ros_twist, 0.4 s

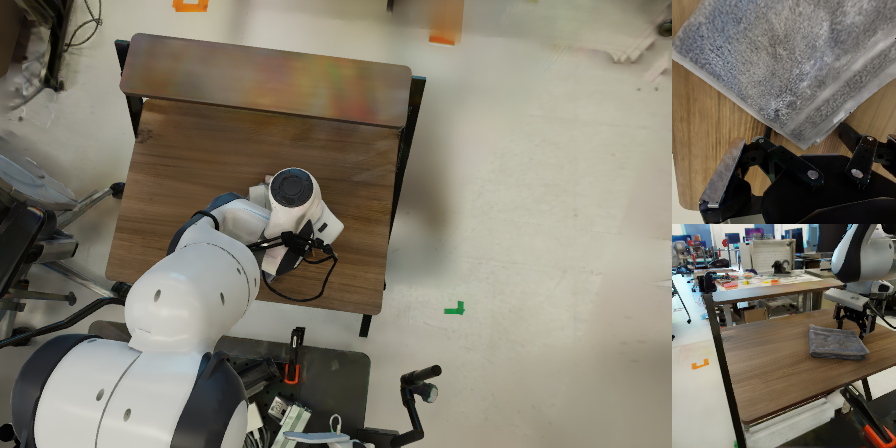R 598 -90 3, 0 -1 -100, 97 23 0, 87. Camera 399 -186 1072, 20 3 -98, 16 -99 0

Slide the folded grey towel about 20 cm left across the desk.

twist: {linear: {x: -0.015, y: 0.107, z: 0.000}, angular: {x: 0.00, y: 0.00, z: 0.00}}
gripper: {position: 0.087}
